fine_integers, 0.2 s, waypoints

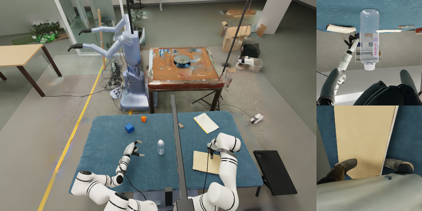R 373 -387 30, -56 8 -83, 82 -13 -56, 48, tips 4 94 128, -4 136 139, -16 84 83, -30 82 72, -46 85 63. L 425 159 136, 20 -95 -24, 98 21 0, 93, tips 25 69 142, 32 150 143, 36 81 84, 45 81 68, 59 83 57. Camera -127 42 1236, 67 -3 -74, -7 -100 -3
37321,-38659,3049,-20018,-17211,5353,4752,406,9401,12774,-400,13613,13942,-1643,8365,8327,-2977,8247,7163,-4600,8537,6322,42504,15938,13622,12115,14929,-9458,9302,2545,6873,14225,3155,15027,14333,3556,8102,8434,4492,8098,6761,5908,8266,5665

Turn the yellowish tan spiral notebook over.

37946,-38790,3044,-20372,-17344,5043,5499,416,9463,12705,-400,13613,13942,-1642,8365,8324,-2977,8247,7162,-4599,8538,6322,42506,15928,13633,12112,14934,-9445,9800,2544,6882,14220,3178,14956,14343,3555,8103,8432,4495,8097,6764,5906,8267,5663
